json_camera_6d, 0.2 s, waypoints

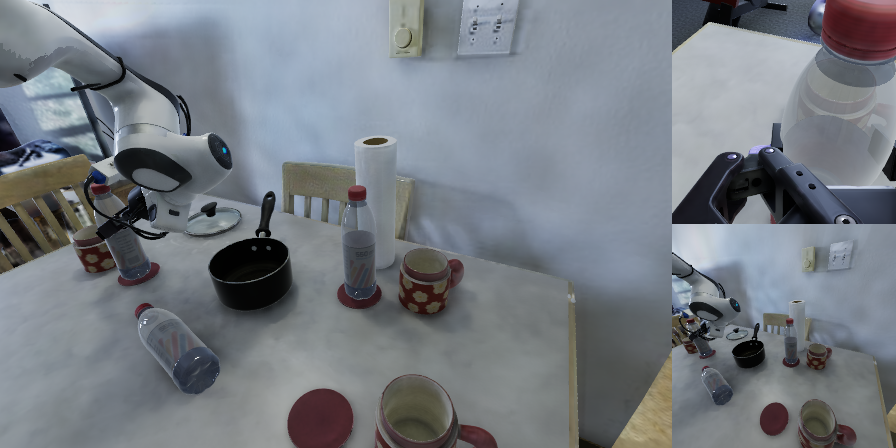R -487 5 726, -83 39 40, 19 -48 86, 64. Camera 452, -7 -88 -48
{"arm": {"position": [-0.487, 0.005, 0.726], "rotation": [-0.530, -0.783, -0.325, 0.185, -0.481, 0.857], "gripper": 0.064}}

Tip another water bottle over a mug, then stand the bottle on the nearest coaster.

{"arm": {"position": [-0.487, 0.005, 0.725], "rotation": [-0.531, -0.783, -0.323, 0.184, -0.479, 0.858], "gripper": 0.024}}
